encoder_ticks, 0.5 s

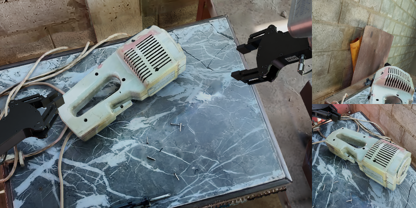R joints 37 69 -73 -85 -89 -98 148, 403 -204 152, 31 53 -79, 87 -49 1, 45. L joints -18 -96 82 76 70 66 -118, 441 110 102, 48 -85 -22, -81 -53 26, 11. Camera 119 21 790, 36 -10 -93, -26 -96 0
2468,2833,1220,1078,1036,928,3731,45,1846,954,2986,2916,2840,2799,703,11

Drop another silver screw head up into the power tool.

2468,2833,1220,1078,1036,928,3731,46,1831,1070,3093,3148,2994,2703,190,15
